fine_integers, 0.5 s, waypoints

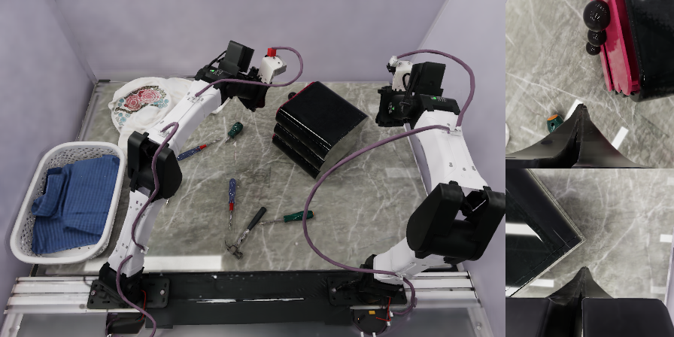R 418 -361 205, 71 5 -70, 7 -100 1, 0. L 503 -45 170, 41 -65 -64, -85 -52 -1, 0. Camera -124 9 860, 50 -3 -86, -2 -100 2
41818,-36127,20531,-28772,-1087,-12013,0,50322,-4465,16987,22010,-12341,10414,0

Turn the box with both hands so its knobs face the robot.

43490,-34302,15945,-28676,-1024,-12159,0,50302,-10193,15397,21000,-11598,11599,0
